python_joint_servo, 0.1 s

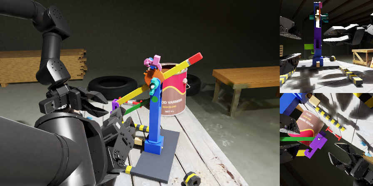R joints 95 -131 -52 -92 55 7 -41, 479 -45 144, 29 95 -13, -52 27 81, 22. L joints 108 126 45 -117 -14 36 55, 418 82 109, 74 -67 -1, 1 2 -100, 35. Camera 424 -588 467, 16 90 -41, 99 -17 0
right.servo_j([1.652, -2.290, -0.901, -1.606, 0.954, 0.130, -0.723])
right.gripper.move(0.022)
left.servo_j([1.877, 2.203, 0.783, -2.049, -0.251, 0.625, 0.952])
left.gripper.move(0.035)

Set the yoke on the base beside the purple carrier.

right.servo_j([1.628, -2.209, -0.884, -1.636, 0.987, 0.107, -0.749])
right.gripper.move(0.023)
left.gripper.move(0.036)
